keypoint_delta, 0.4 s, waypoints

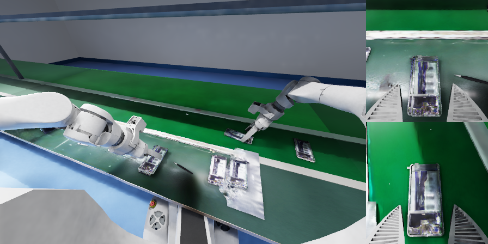R 369 548 609, -32 92 21, 55 0 83, 100. L -159 478 408, 18 87 47, 93 0 -36, 99. Base. Camera 572, -1 59 81, 100 1 0

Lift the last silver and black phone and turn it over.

R500507500497501497502501504 L500500500504500498496500501 B500500500
